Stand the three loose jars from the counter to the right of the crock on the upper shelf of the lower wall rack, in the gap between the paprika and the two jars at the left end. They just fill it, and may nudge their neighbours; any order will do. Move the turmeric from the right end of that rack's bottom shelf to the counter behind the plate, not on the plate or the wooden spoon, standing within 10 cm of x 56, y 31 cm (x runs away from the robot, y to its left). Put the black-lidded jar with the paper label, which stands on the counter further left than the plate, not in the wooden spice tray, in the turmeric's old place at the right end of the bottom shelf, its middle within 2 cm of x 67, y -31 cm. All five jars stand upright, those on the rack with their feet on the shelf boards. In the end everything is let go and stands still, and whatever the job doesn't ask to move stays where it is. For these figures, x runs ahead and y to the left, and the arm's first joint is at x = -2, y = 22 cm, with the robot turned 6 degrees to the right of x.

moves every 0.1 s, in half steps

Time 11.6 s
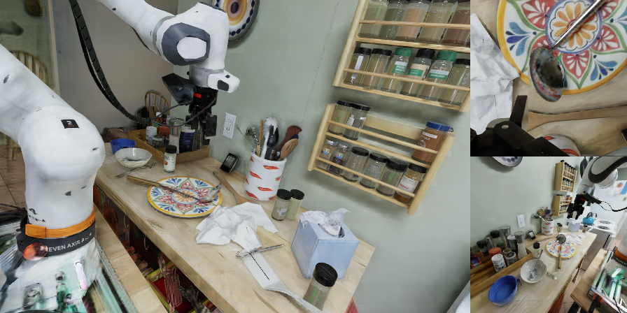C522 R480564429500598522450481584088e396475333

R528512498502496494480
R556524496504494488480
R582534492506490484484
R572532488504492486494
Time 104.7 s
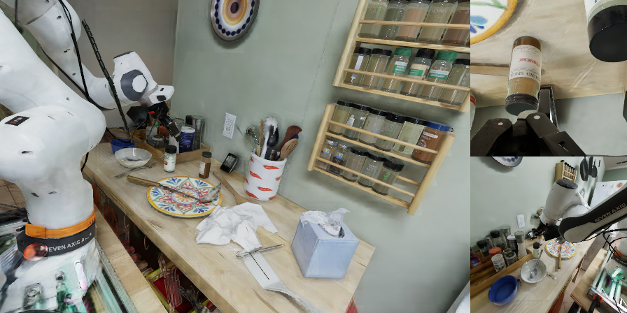C522 R451587488547582531442502582057e376484375

R450504484492490514500
R458504486494490512500
R460504486494490512500
R464504488494492510500
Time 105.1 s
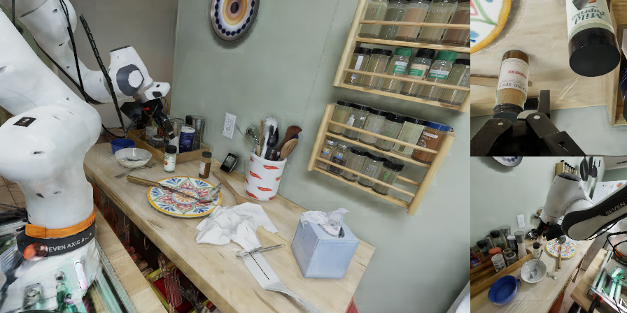C522 R444585487542585531439501579057e378481371

R468506488494494510500
R474506488494494508500
R476504490496494508500
R478504492496494508500
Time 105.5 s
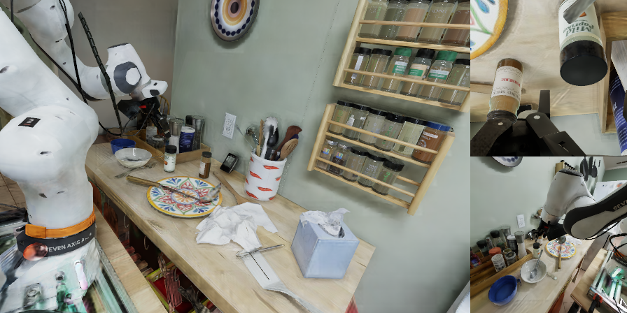C522 R440585487539587531437501577057e379480368

R478504494496496508500
R482506494496496508500
R486506494496498506500
R490506496
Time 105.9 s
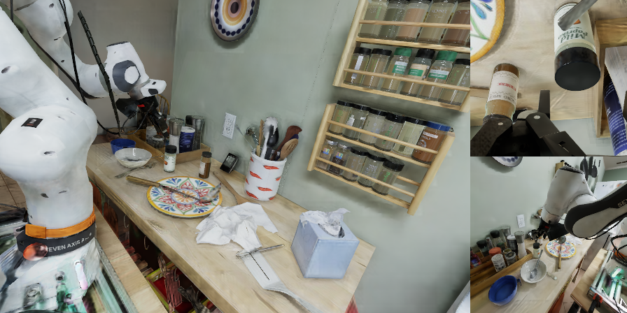C522 R438585486537588531436501577057e380480367

R494506496
R496506496
R496506496
R496506498
R496504498
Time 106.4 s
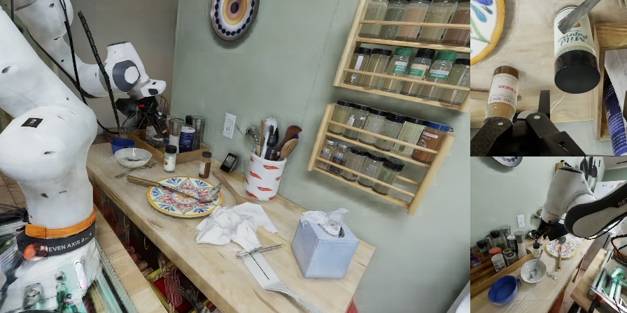C522 R438585486537588530436501577057e380479367

R496504498
R498502500
hold
hold
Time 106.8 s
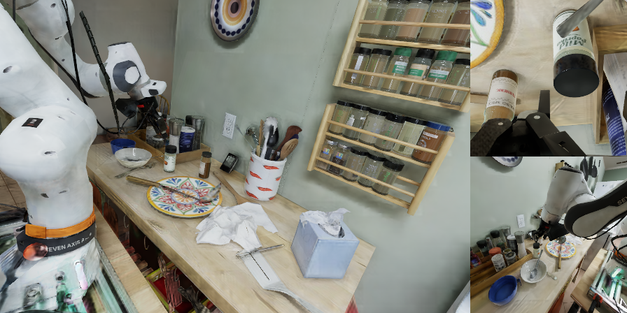C522 R438586486535589530435500576057e381479367

hold
hold
hold
R498528498502500500511
R494556496502500500511
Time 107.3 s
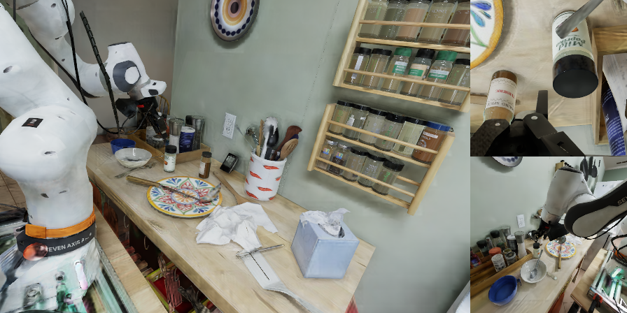C522 R437587486535589530435500576064e381479368

R494564496502500498508
R512566506
R524558514
R530546518
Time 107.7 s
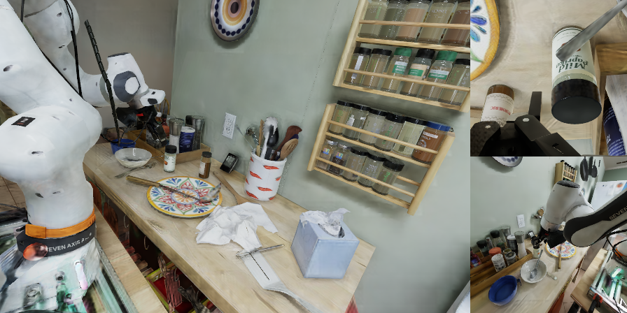C522 R438595486536589529434502575068e381480373

R528540522
R522532524
R516526526
R510518522
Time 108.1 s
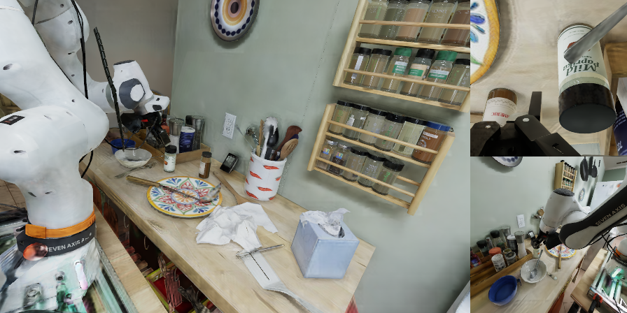C522 R441599488536589529436501576068e383480379

R510516520
R510516520
R510516520
R512518518
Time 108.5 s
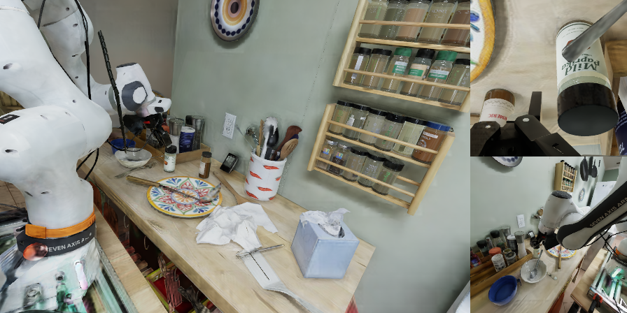C522 R443601489536589529436501577068e384481382

R512516518
R508512514
R504508512
R502506510
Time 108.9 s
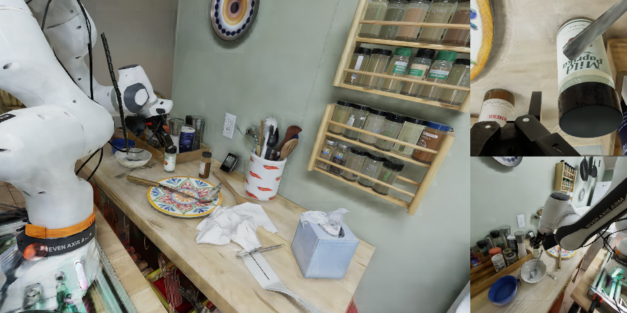C522 R444602490536589529436500577068e385481385

R500506510
R500506508
R502504506
R500502504
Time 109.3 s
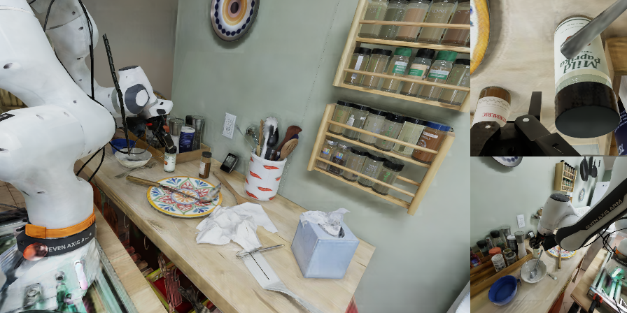C522 R444602491536588530435501576068e385481385

R500502502
hold
hold
hold
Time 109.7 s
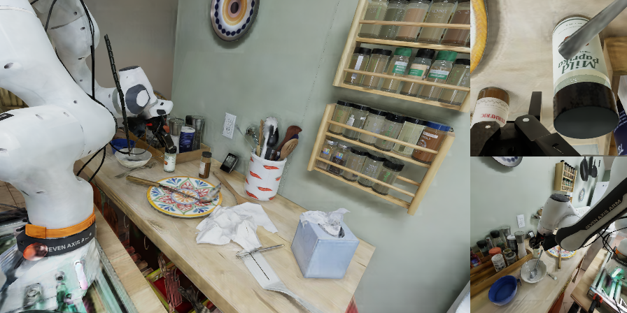C522 R444603491536588530435500576068e386481386

hold
hold
hold
R500500498500500500460
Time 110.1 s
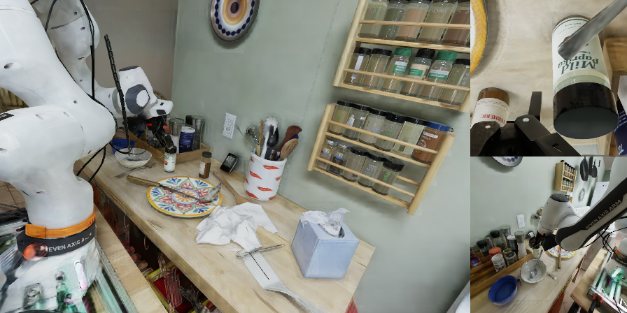C522 R444603491536588530435500576067e386481386

R500500498500500500460
R500500498500500500460
R500500498500500500465
R500500498500500500474
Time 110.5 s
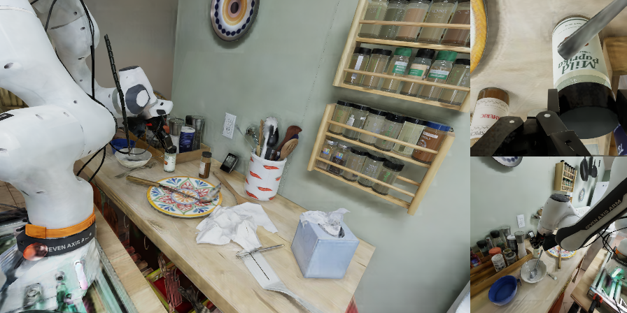C522 R444603491536588531435500576046e386481385

R500500498500500500474
R500500498500500500474
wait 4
R506456496
R510412494
R516372488
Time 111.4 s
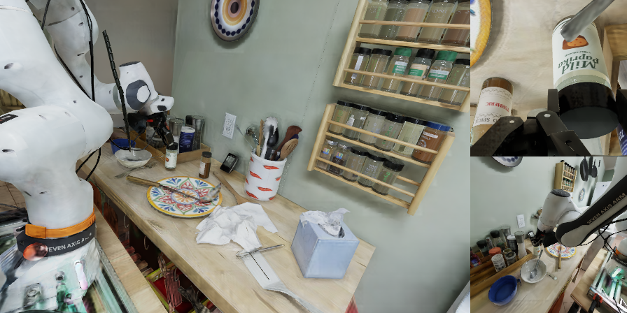C522 R445596491536588531436499577046e386479381

R518352484
R532354466
R550358452500496496490
R560384442500498492490
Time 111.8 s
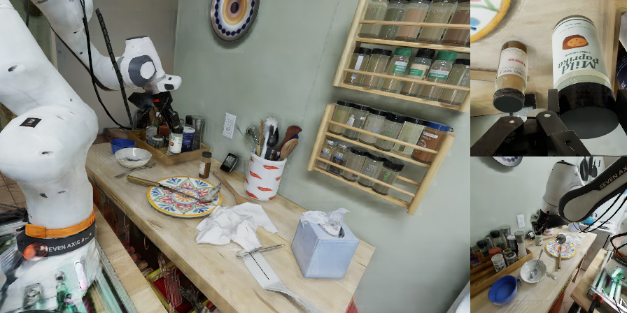C522 R451577488534589531436497577046e387476368

R562408434502498490490
R560430426502498490490
R542450438502498492490
R542452438502498494490
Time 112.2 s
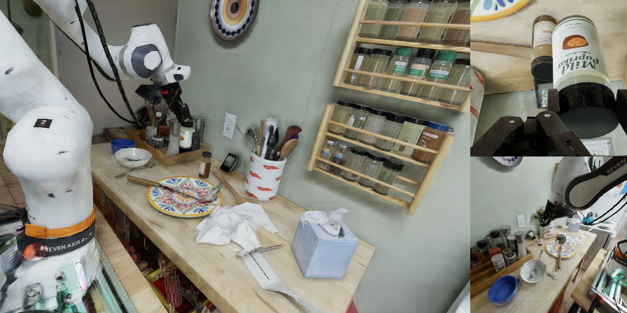C522 R460568480537587532436499577046e385476360

R544452438502498494490
R552446432504498494490
R540454442
R540454440504498496490
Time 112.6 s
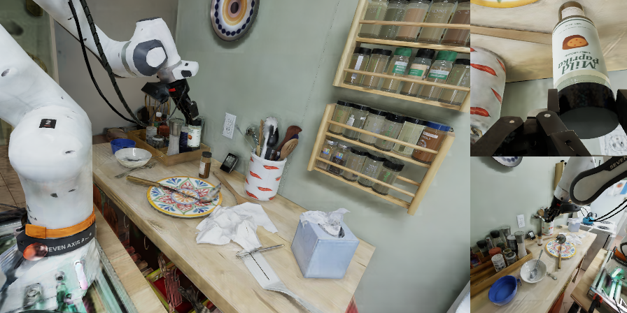C522 R469563472539586533437499577046e384476355

R540452438504498496490
R548448432504498496490
R536454444504498496490
R538454444506498496490
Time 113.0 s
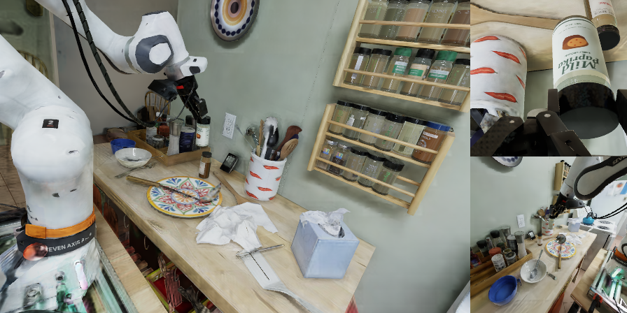C522 R477558465541585534437499578046e383477351

R540456442506498496490
R548452436506496496490
R536460446506496496490
R538460448506496496490
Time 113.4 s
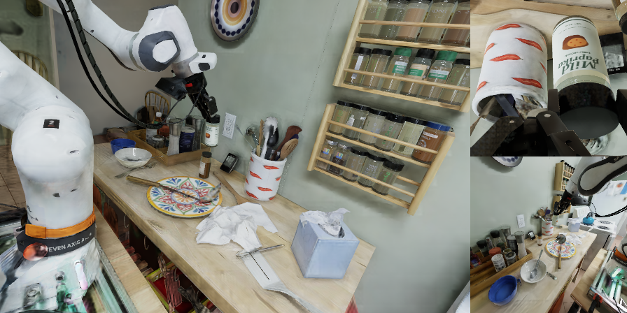C522 R485554457543583535438499578046e382478348

R542462446506496496490
R552458442508496494490
R540464452508496496490
R546464452508496494490
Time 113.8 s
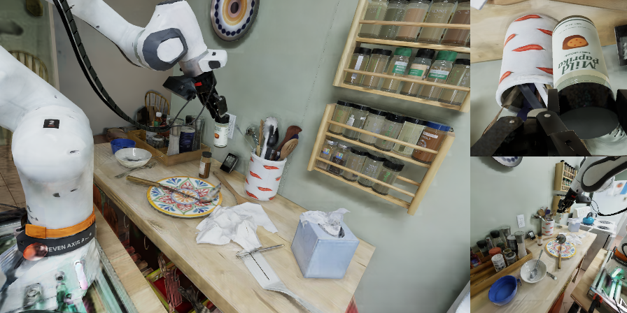C522 R493550449544582536438498579046e383478345

R552464452510496492490
R562462446510496490490
R550466454510498492490
R554468454510498492490
